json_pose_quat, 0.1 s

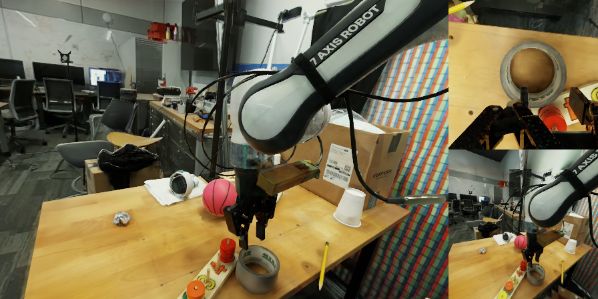R 416 147 99, -17 -5 -98, -14 99 -3, 45. Camera 131 433 418, 80 -53 -30, -52 -85 10
{"arm": {"position": [0.416, 0.147, 0.099], "rotation": [0.085, 0.068, -0.994, 0.019], "gripper": 0.045}}

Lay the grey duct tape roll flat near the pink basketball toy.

{"arm": {"position": [0.401, 0.160, 0.098], "rotation": [0.115, 0.099, -0.988, 0.021]}}
